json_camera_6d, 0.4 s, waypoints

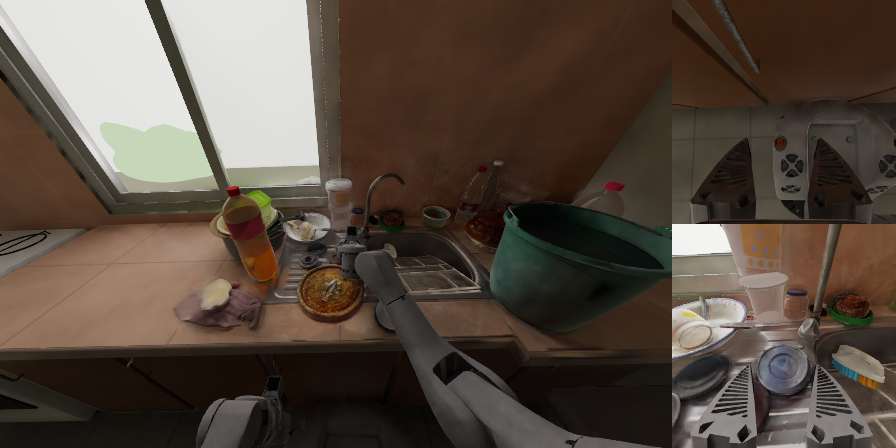R 62 108 827, 5 4 100, 100 3 -5, 108. L -170 640 602, 3 73 68, 100 -1 -3, 119. Base. Camera 556, -3 -84 -55
{"right": {"position": [0.062, 0.108, 0.827], "rotation": [0.032, -0.999, 0.038, 0.998, 0.030, -0.052], "gripper": 0.108}, "left": {"position": [-0.170, 0.640, 0.602], "rotation": [0.018, -0.684, 0.729, 0.999, -0.010, -0.033], "gripper": 0.119}, "base": [0.000, 0.000, 0.000]}

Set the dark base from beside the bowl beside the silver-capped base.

{"right": {"position": [0.063, 0.104, 0.835], "rotation": [0.032, -0.999, 0.038, 0.998, 0.030, -0.052], "gripper": 0.109}, "left": {"position": [-0.170, 0.640, 0.601], "rotation": [0.016, -0.695, 0.719, 0.999, -0.016, -0.037], "gripper": 0.119}, "base": [0.000, 0.000, 0.000]}
